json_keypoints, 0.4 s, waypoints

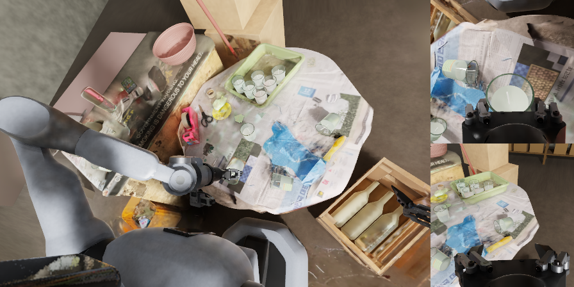R 299 -458 307, 76 29 -58, 35 -94 0, 90. L 327 16 163, 32 -21 -92, 7 98 -20, 66. Camera 151 -217 868, 36 40 -84, 17 -91 -37
{"right": {"points": [207.8, -492.9, 376.8, 279.9, -407.0, 307.3, 318.4, -509.9, 306.9]}, "left": {"points": [288.9, 41.9, 273.6, 330.1, 58.2, 154.0, 324.5, -25.8, 171.6]}}

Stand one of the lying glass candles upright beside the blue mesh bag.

{"left": {"points": [334.7, 49.6, 220.0, 324.7, 73.5, 98.1, 338.6, 8.1, 102.6]}}
